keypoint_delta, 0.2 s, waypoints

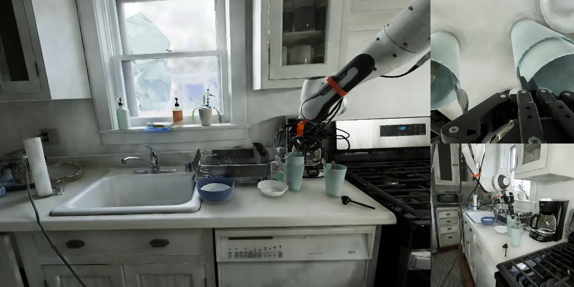R 386 285 931, 4 96 28, -86 -11 50, 4. Camera 452, -1 22 98, 100 4 0

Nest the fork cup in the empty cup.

R501513499496498506504499502
